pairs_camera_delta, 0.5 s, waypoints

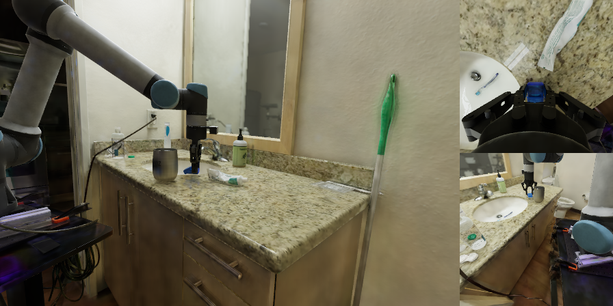R -129 54 853, -4 99 15, -1 14 -99, 37. Camera 222, 4 -99 -15

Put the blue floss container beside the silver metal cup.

position x=+1 y=+10 z=-2 rotation rx=+0.0 ry=+0.8 rz=+0.1 grip=-37
